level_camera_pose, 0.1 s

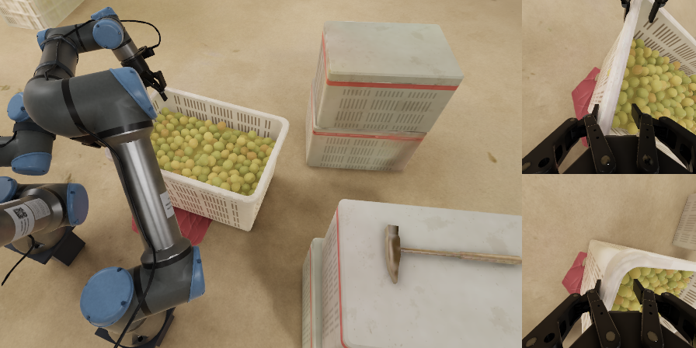R -378 791 885, 37 90 -25, 92 -39 -3, 57. L -455 787 673, 38 85 36, 92 -40 -3, 57. Camera 1073, 0 82 57, 100 0 0
R405698471537590475592461497057 L386697418538585536592460497057

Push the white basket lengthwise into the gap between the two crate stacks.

R407697471537589475592461497056 L387696418539585536591459497056
